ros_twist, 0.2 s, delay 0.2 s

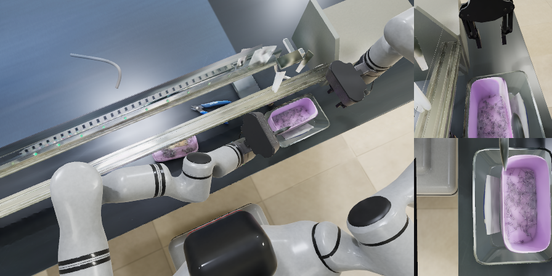R 274 -455 126, 0 0 -100, 100 0 0, 40. L 252 -240 112, 14 -71 -69, -98 -1 -18, 3. Camera 136 7 886, 23 -10 -97, -41 -91 0

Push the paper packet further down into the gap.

right_twist: {linear: {x: 0.000, y: 0.000, z: 0.000}, angular: {x: 0.00, y: 0.00, z: 0.00}}
right_gripper: {position: 0.040}
left_twist: {linear: {x: -0.012, y: -0.106, z: -0.068}, angular: {x: -0.01, y: -0.05, z: -0.04}}
left_gripper: {position: 0.000}
